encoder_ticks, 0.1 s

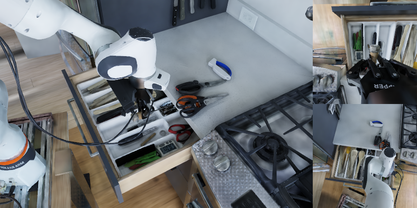R joints 5 -5 1 -142 1 137 -12, 455 48 45, -3 -1 -100, -28 96 0, 27. Camera 376 -559 798, 14 64 -75, 98 -21 0
2105,1993,2060,429,2059,3607,1917,27

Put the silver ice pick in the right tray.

2101,1975,2053,318,2065,3721,1901,0
